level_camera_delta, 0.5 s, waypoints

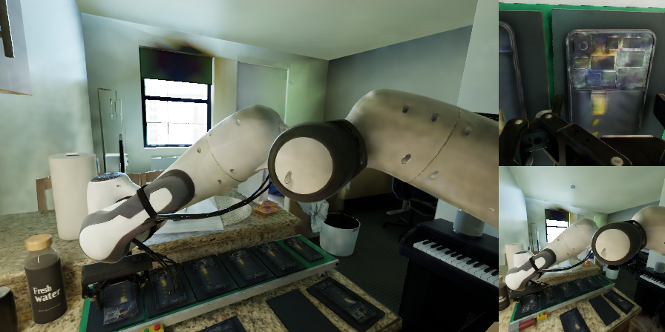R -321 483 552, -3 100 7, -87 1 -49, 89. Camera 547, 1 20 98, 100 -4 0

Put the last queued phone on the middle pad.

R499503502499500501500
